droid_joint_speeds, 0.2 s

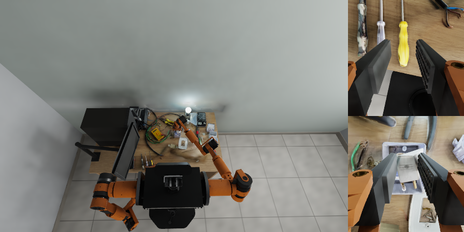R joints 156 -104 -132 -36 19 85 37, 599 -63 90, 29 -8 -95, -4 -100 7, 25. L joints 102 101 -36 -113 39 99 -53, 250 184 97, 41 9 -91, 22 -98 1, 30. Camera -101 5 1530, 52 -2 -86, -2 -100 1

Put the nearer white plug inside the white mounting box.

[0.01, -0.02, 0.01, 0.04, -0.01, -0.01, 0.03, 0.93, 0.00, 0.00, 0.00, 0.00, 0.00, 0.00, 0.00, 0.56]
